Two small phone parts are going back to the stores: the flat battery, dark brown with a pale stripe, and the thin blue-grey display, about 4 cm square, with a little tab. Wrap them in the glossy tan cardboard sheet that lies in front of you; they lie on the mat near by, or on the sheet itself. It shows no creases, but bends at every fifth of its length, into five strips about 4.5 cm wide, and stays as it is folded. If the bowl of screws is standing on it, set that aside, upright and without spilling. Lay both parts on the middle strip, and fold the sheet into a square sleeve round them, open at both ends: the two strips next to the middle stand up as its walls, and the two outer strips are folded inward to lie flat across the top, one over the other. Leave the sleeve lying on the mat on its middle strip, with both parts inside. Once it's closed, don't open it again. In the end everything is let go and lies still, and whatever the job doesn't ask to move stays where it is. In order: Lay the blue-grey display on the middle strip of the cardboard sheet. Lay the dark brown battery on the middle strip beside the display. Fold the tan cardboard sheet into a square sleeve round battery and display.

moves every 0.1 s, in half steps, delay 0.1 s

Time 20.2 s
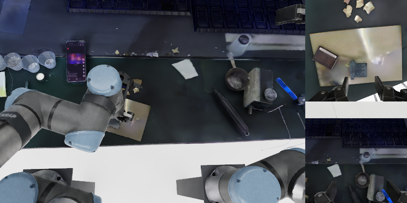C570 R595613345498587549600499505088 L485704305500600500594500467052

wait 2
L498502502500494500500
L491506509500482500500
L478512519500464500500
L465518528500442500500
L450524536500422500500
L438528541500406500500
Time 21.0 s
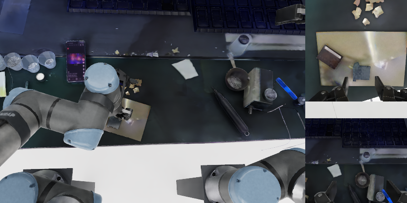C570 R595613345498587549600499505088 L483704307500600500598500480052

L430530544498394500500
L426532544498390500500
L426530540498390500500
L429528536498398500500
L439524527500412500500
